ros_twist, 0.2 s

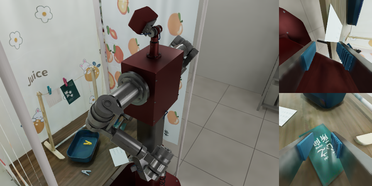R 339 -98 48, 16 71 -68, 97 -23 0, 36. L 59 103 34, 77 -25 -59, 55 -19 81, 44. Camera -437 756 1142, 46 -68 -58, -83 -56 0

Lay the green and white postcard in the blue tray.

right_twist: {linear: {x: 0.000, y: 0.000, z: 0.000}, angular: {x: 0.00, y: 0.00, z: 0.00}}
right_gripper: {position: 0.036}
left_twist: {linear: {x: 0.047, y: -0.019, z: -0.032}, angular: {x: 0.00, y: 0.00, z: -0.01}}
left_gripper: {position: 0.040}
